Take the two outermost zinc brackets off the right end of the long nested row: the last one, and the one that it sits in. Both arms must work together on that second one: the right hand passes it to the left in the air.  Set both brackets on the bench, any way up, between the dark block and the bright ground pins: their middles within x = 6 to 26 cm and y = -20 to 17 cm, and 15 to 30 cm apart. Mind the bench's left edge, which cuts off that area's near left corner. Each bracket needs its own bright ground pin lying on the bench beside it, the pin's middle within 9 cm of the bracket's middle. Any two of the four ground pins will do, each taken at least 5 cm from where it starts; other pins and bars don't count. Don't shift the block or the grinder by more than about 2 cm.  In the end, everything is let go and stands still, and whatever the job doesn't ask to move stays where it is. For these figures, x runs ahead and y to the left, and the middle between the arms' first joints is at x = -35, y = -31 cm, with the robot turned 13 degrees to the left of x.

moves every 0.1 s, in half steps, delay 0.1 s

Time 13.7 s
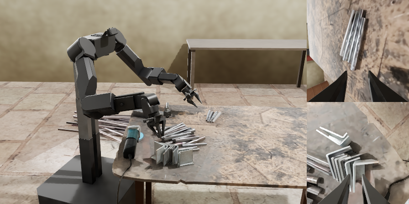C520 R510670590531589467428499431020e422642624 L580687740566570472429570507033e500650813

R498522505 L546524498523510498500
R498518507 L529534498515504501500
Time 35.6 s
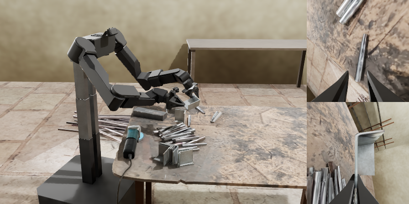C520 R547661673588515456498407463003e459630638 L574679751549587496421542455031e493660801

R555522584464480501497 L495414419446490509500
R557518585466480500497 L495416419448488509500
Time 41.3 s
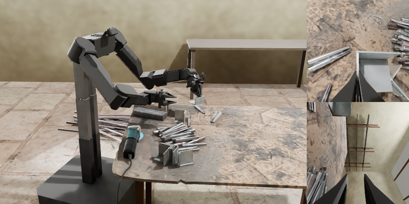C520 R534659689597499474500400502027e458629636 L575671729527570433415485450003e498656800

R490494502 L501562606503524503497
R495496504 L502564610503522503497
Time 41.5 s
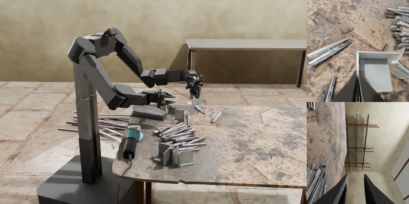C520 R533659689597499474500400502027e457628635 L574677739520569430410485460003e498653808

R495498504e484516497 L504562607504522505497
R497498503e484520497 L509558582503518503497
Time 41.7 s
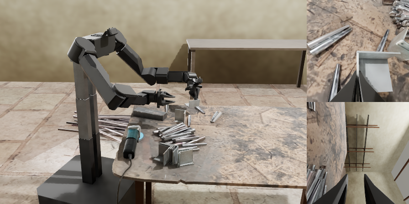C520 R533658690597499476499400502027e456630635 L572684749512569428406484469003e500650814

R496502500 L514558561505510502497
L506556528501504504497
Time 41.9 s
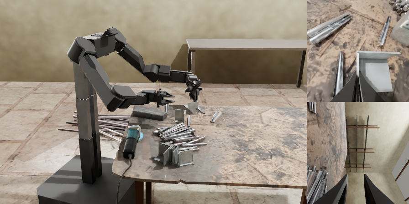C520 R533659690597500476500400500027e455631635 L574689754510570429405485472003e502646816

L504556511
L505536502
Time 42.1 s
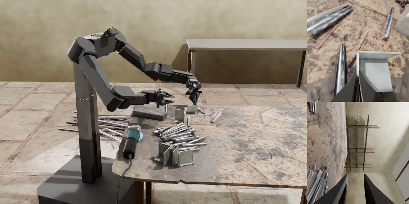C520 R533659690597500476500400500027e455631635 L574697757509570429405485473003e505643816

L506518500
Re489514498 L502514499501500502523
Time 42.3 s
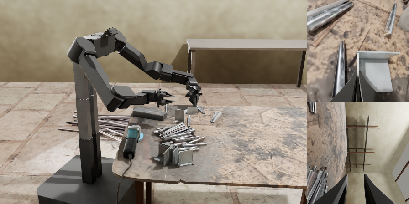C520 R533659690597500476500400500027e455631635 L575697756509569428405485474003e506641816

Re489514500 L496512500503500503523
R497504497 L496510500503500503518
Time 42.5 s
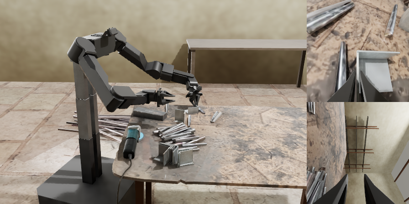C520 R533658691597499476499400500027e454632635 L575698757509569428405485473023e507641815

L499504496
L497504497
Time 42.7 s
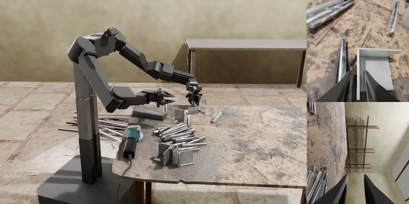C520 R533658691597500476500400500027e454632635 L575698757509569428405485473025e507641815

L497504497
L497504497
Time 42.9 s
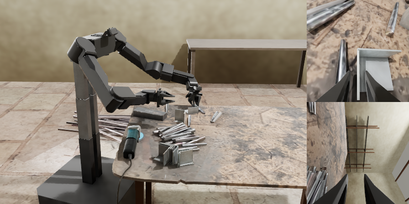C520 R533658690597500476500400500027e454632635 L575698757509569429405485473025e507641816

L498486507
L499468515
L503436525
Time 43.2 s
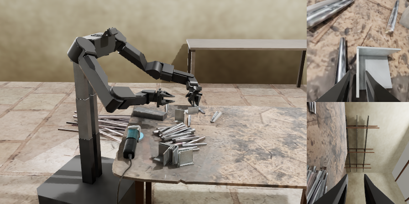C520 R533658690597500476500400500027e454632635 L574696757507570429405483473025e506642816

L501424542
L496416557
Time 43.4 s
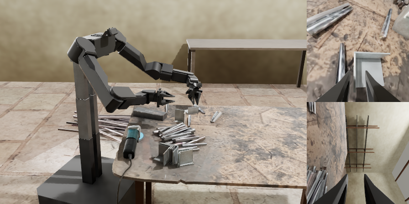C520 R533658690597500476500400500027e454632635 L574690759506570428405482474025e505643817

Re489514500 L486412554e469502560
Re487514500 L486436542504500494500e477494553
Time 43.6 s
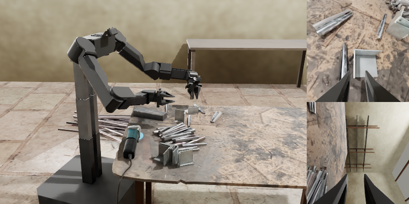C520 R533658690597499476499400501027e453633635 L573678764508567426406481472025e501643823

L483464536511504494500
L487484511
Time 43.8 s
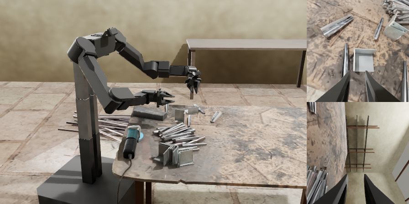C520 R533659690597500476500400500027e452634635 L573675767509569428405483472025e500643826

L491500503
L496506506
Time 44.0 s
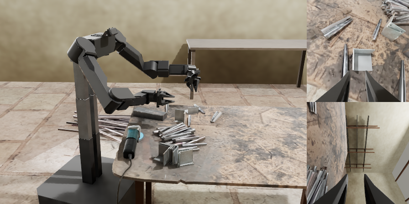C520 R533659690597500476500400500027e452634635 L572673767509568427405484473025e499643828

L496506506
L496506506
L496506506
L496504506
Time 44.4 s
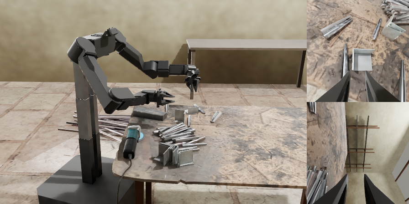C520 R533658690597500476500400500027e452634635 L572673767508569428405484473025e499643828

L498502507
L500500504
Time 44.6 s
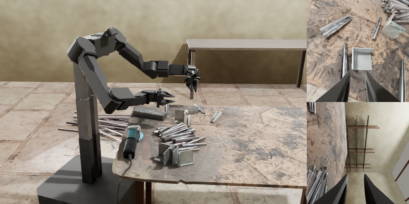C520 R533658690597500476500400500027e452634635 L571673768508569428405484473025e499643828

hold
hold
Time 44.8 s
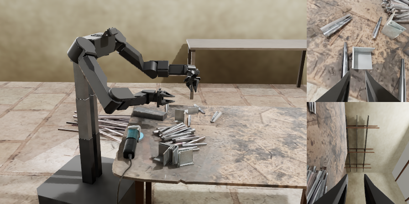C520 R533658690597500476500400500027e452634635 L571673768509569428405484473025e499643828

hold
hold
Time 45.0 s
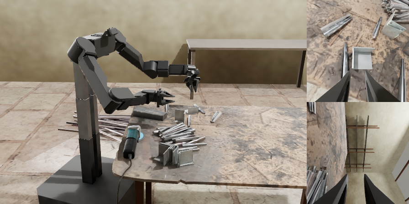C520 R533658690597500476500400500027e452634635 L571673768509569428405484473025e499643828

hold
hold
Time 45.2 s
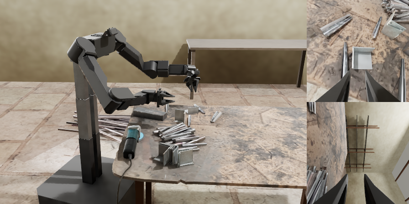C520 R533658690597500476500400500027e452634635 L571673768509569428405484473025e499643828

hold
hold
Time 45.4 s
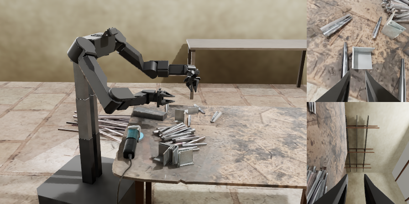C520 R533658690597500476500400500027e452634635 L571673768509569428405484473025e499643828

hold
hold
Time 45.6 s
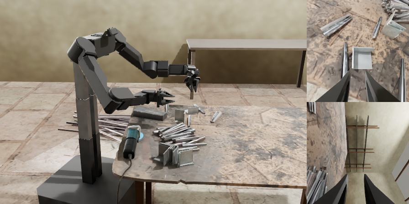C520 R533658690597500476500400500027e452634635 L571673768509569428405484473025e499643828

hold
hold
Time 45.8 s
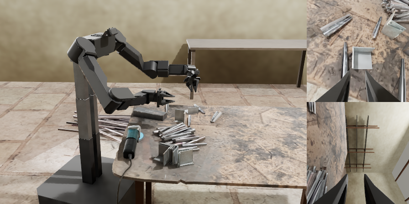C520 R533658690597500476500400500027e452634635 L571673768509569428405484473025e499643828

done
